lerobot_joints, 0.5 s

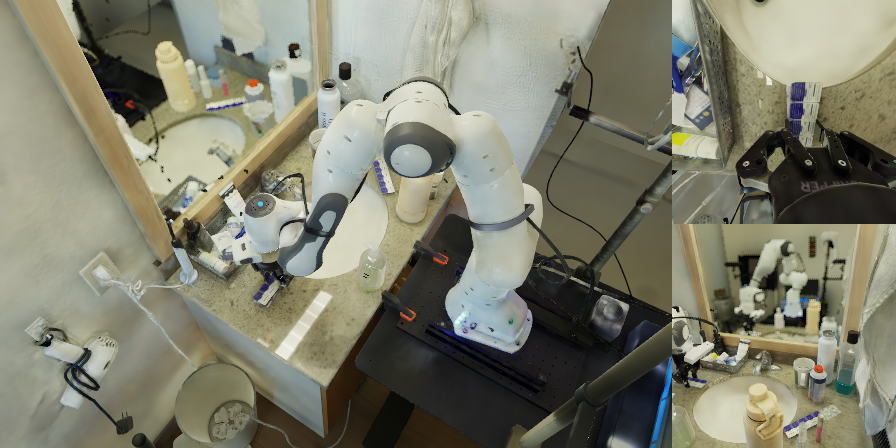R joints 10 31 12 -127 -16 157 -60, 497 219 25, 1 1 -100, -100 -6 -1, 46. Camera -1 673 1193, 32 -50 -81, -84 -54 0
{"j1.pos": 9.6, "j2.pos": 30.6, "j3.pos": 12.3, "j4.pos": -127.1, "j5.pos": -15.8, "j6.pos": 157.1, "j7.pos": -59.9, "grip.pos": 53}

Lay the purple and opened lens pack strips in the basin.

{"j1.pos": 9.4, "j2.pos": 30.0, "j3.pos": 12.2, "j4.pos": -127.9, "j5.pos": -15.8, "j6.pos": 156.9, "j7.pos": -60.1, "grip.pos": 8}
